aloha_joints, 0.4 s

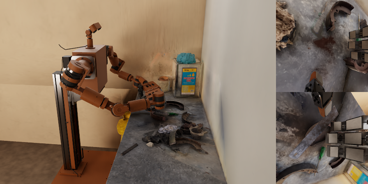R joints 150 -96 -120 -37 -69 -79 75, 443 55 81, 18 -7 -98, -63 -77 -7, 21, tips -136 -55 128, -133 -94 126, -95 -107 119, -73 -132 106. L joints -88 -38 -66 102 -143 -34 -68, 405 276 39, -9 19 -98, 97 -20 -13, 114, tips -131 42 141, -208 170 106, -182 201 109, -153 225 98. Camera 511 -1715 871, -9 93 -34, 99 10 0
[-1.542, -0.664, -1.150, 1.779, -2.503, -0.591, -1.184, 0.94, -0.131, 0.042, 0.141, -0.208, 0.170, 0.106, -0.182, 0.201, 0.109, -0.153, 0.225, 0.098, 2.623, -1.678, -2.097, -0.654, -1.201, -1.384, 1.307, 0.19, -0.136, -0.055, 0.128, -0.133, -0.094, 0.126, -0.095, -0.107, 0.119, -0.073, -0.132, 0.106]

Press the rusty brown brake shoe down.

[-1.542, -0.664, -1.150, 1.779, -2.503, -0.591, -1.184, 0.94, -0.131, 0.042, 0.141, -0.208, 0.170, 0.106, -0.183, 0.201, 0.109, -0.153, 0.225, 0.098, 2.642, -1.693, -2.097, -0.612, -1.199, -1.374, 1.289, 0.17, -0.136, -0.055, 0.128, -0.133, -0.094, 0.127, -0.095, -0.107, 0.119, -0.073, -0.132, 0.106]
